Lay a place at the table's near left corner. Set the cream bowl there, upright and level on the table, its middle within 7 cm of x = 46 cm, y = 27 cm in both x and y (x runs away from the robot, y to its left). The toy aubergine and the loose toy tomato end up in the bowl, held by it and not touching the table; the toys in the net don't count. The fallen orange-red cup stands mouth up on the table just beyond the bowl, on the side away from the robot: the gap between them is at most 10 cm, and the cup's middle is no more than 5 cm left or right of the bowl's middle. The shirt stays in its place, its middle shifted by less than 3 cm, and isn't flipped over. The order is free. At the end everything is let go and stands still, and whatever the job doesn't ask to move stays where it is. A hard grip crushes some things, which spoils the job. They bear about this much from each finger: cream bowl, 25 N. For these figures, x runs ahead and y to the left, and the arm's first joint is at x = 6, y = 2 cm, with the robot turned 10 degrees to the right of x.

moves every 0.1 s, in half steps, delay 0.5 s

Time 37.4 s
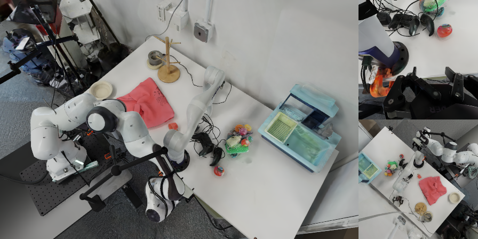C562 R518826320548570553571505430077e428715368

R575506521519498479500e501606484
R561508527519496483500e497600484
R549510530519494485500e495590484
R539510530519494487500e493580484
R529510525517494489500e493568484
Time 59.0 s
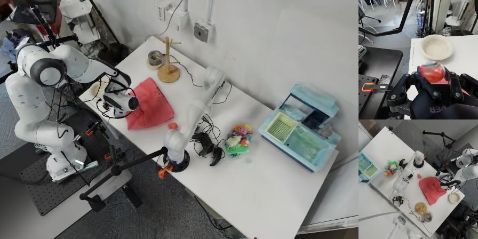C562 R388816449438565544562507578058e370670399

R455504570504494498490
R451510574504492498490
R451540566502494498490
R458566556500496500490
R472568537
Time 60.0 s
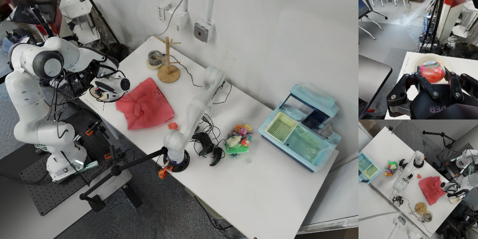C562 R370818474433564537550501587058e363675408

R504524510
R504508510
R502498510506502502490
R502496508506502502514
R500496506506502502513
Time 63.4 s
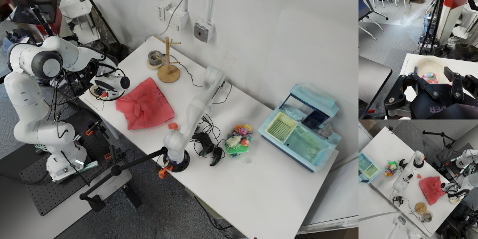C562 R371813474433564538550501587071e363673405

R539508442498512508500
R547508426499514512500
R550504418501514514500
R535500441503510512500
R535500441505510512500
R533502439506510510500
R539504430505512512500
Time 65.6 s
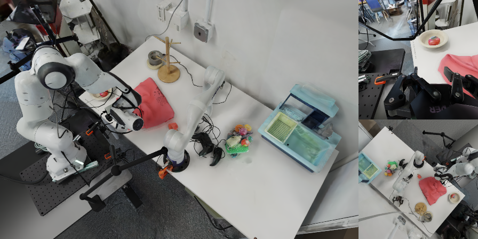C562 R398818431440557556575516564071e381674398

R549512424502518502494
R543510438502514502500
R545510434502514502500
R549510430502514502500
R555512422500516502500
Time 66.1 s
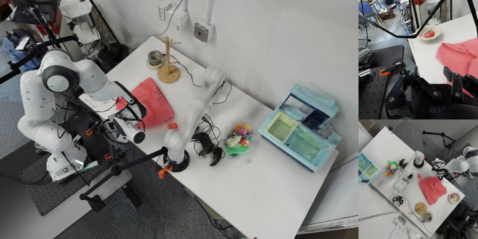C562 R405819419446557562582519554067e386676397

R547512436500514502500
R549512432500514500500
R549512428500514500500
R553512420498516500500
R545510434500512500500
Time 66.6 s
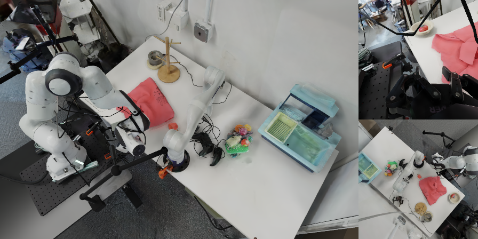C562 R412820406453558567588522543064e392678394

R547510430498514502500
R549510426498514502500
R554512418496516502500
R547510432498514502500
R547510430496514502500
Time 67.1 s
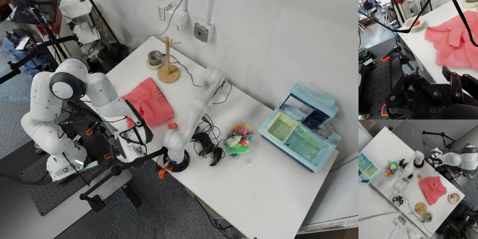C562 R420821393461560570592523532064e398681391

R549510426496516502500
R553510420494518504500
R547508434496514504500
R549508430496514502500
R551510428496514502500
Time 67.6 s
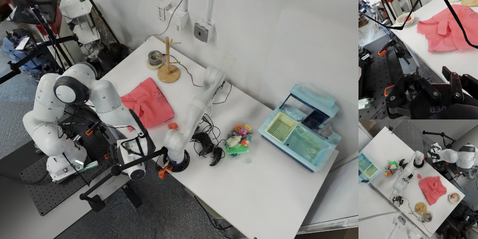C562 R427822380469563572595523521064e403684388

R556512418494516502500
R547510434496514502500
R549512432496514502500
R553514430494516502500
R559516422494518502500
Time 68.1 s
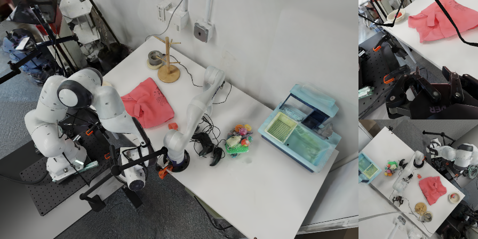C562 R435823367477567571597524509064e408686384

R553514436496514500500
R557518434496516500500
R557518438496516500500
R559520440496514500500
R554520446496512498500
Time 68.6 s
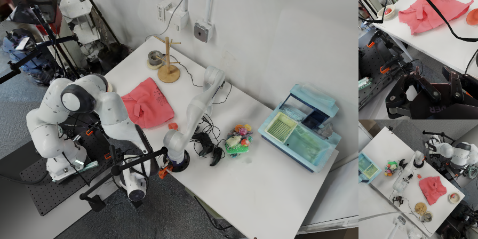C562 R442823354484571569597525498064e412689380

R546520458498510498500
R540518466498508498500
R535518471500508498500
R533516475500508498500
R531516479500506498500
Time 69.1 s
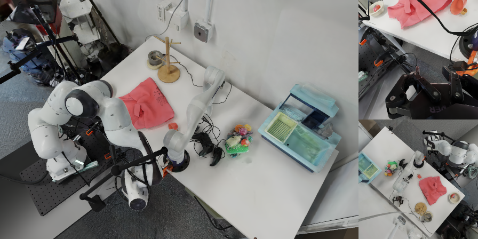C562 R450824341489575565596525487064e416693376

R531516479500506498500
R531516481500506498500
R531516481502506496500
R527516483502504496500
R523516487
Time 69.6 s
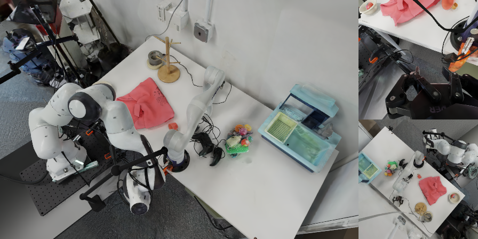C562 R454825336492577564595525483064e418695374

R520516493
R518516497
R518514499
R514514499
R508512500
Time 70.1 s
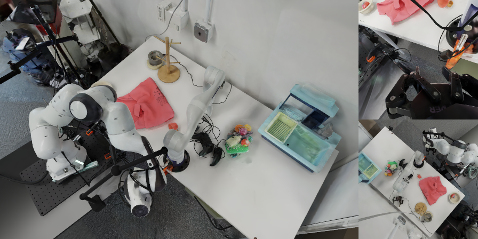C562 R456825333493578563595524480064e419696373

R504508500
hold
hold
R500496502
R500494502
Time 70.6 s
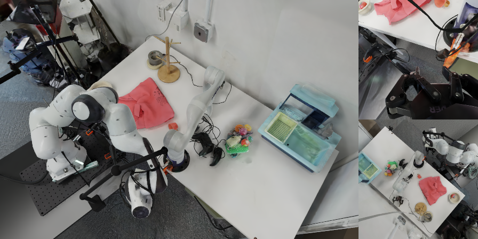C562 R458826332494577563595524479064e420698373

R500496502
R500496502
R500496502
R500496502
R500496502
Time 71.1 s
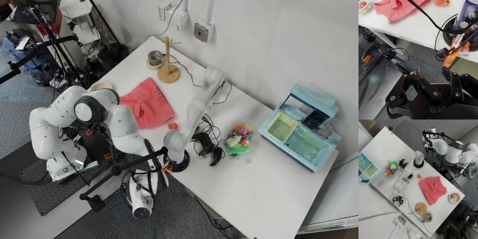C562 R458828332494577564595524480064e421700372

R500496502
R500496502
R500496502
R498496502
R498498502
R496500502
R496500502
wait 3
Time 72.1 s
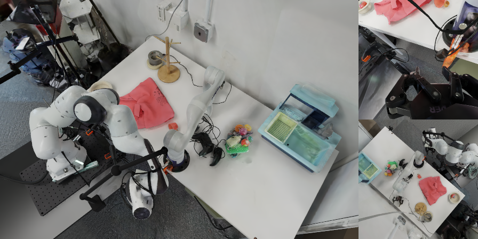C562 R459827332495577564595523480064e421700372

R504502500498502500500e500502502
R518504497498506500500e504508504
R538506494498514498500e510518506
R565508489498522494500e516532507
R589512480500528494500e524548509
R609518471500534492500e532568511
R626522463500536492500e539586514
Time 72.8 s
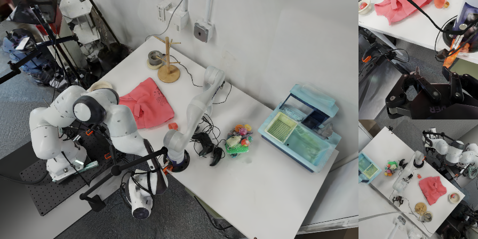C562 R458827332495576564595523480064e421699372

R638522462502536490500e543602516
R646522462506536490500e543616516
R654520467509534488500e543626516
R655518473513530487500e539634514
R655514483515526485500e536638512
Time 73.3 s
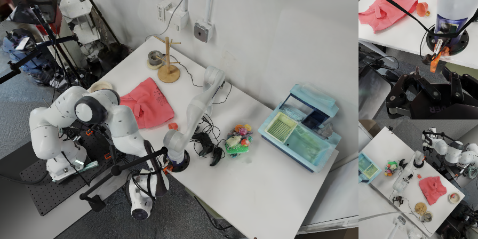C562 R472826332512575565592516464064e422702372

R650512494517520485500e530642509
R642510506521514485500e524644507
R629510520523508485500e518644505
R615512533523502485500e512642503
R598514544525498487500e506636500
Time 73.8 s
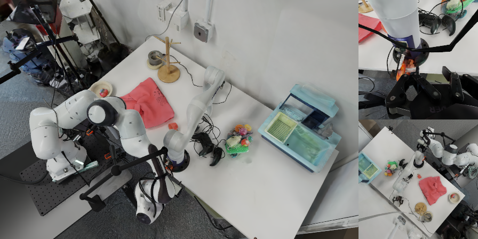C562 R501825327540566564581507441064e428715374

R582516554524494489500e500630498
R568518559524490491500e496622498
R551520562522486495500e492614496
R537522564520484497500e490604496
R523526561516484499500e488590495
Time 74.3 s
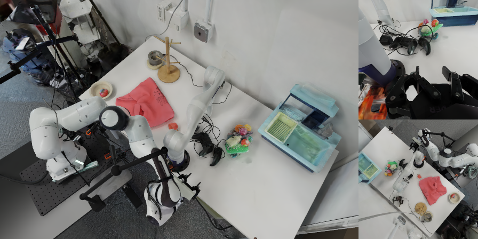C562 R527820327560547565572504431064e431733374

R514528557514484503500e488576497
R504530548508486504500e490562498
R498528540504486506500e492548500
R495526534502488506500
R495524532502488506500
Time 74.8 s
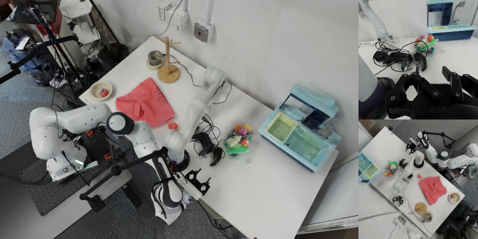C562 R541817334565527571572507431064e431749373

R493524530500488506500
R493524530500488508500
R493526524500492506500
R493522516500494506500
R496514510
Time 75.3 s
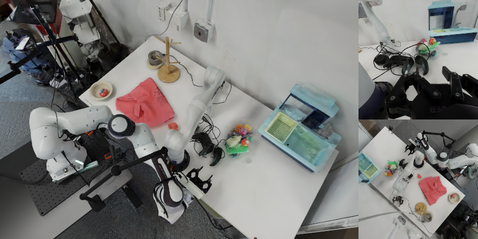C562 R542817336564524573574509433064e430754373

R498504502
R500496498
R502492496
R502492496
R500494498
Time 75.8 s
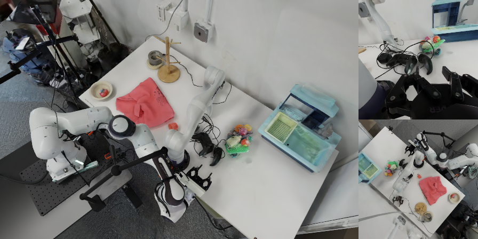C562 R541821340560525576576511437064e430757373

R500496498
R500496498
R504502502e502496496
R514514511510500500500e503500480
R531530525518498503500e506504458
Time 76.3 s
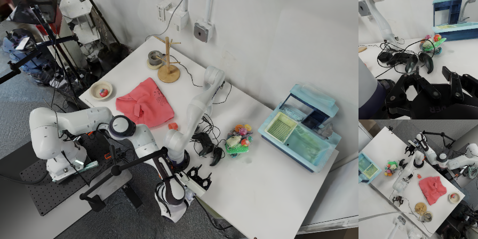C562 R541821340559526577577511437064e430758372

R550538542528498503500e505510430
R568534551534496501500e504514408
R580512555536496498500e503514394
R586482552534494495500e497514388
R584456544530494491500e495514390
R575440531524496491500e492512404
R555446520516498493500e491508426
R536466510508498496500e494504450
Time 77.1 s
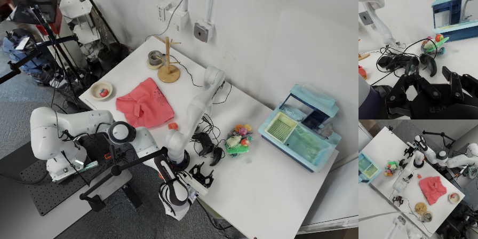C562 R546826347557516580577521440064e430760366

R522484507
R516498505
R512506505
R510510504
R508512504
